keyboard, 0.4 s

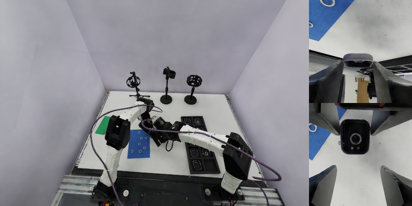R 17 738 349, -34 85 40, 76 1 64, 63. L -26 760 392, 19 94 -29, 77 4 64, 43. Camera 832, -2 75 66, 100 3 0

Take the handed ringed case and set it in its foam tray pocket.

R> a5 f6 w5 L> s1 x43
